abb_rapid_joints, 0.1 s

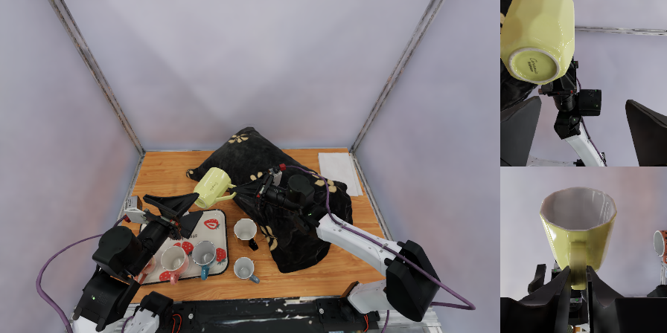R joints 38 84 56 27 -25 97, 294 55 315, 45 89 -2, -14 5 -99, 14. L joints -21 32 51 -23 6 -89, 212 164 377, 88 -47 -8, 7 -4 100, 85. Camera -66 33 891, 62 -3 -79, -4 -100 1
T_ROB_R: MoveAbsJ [38.3,84.5,56.3,26.8,-24.7,97.0], vmax, fine, tool0;
T_ROB_R: g_MoveTo 13.6;
T_ROB_L: MoveAbsJ [-21.5,31.8,50.7,-22.8,6.3,-89.0], vmax, fine, tool0;
T_ROB_L: g_MoveTo 85.0;

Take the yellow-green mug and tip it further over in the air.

T_ROB_R: MoveAbsJ [38.7,83.0,59.1,23.3,-23.8,68.5], vmax, fine, tool0;
T_ROB_R: g_MoveTo 0.0;
T_ROB_L: MoveAbsJ [-27.0,40.8,63.7,-39.4,-3.6,-89.1], vmax, fine, tool0;
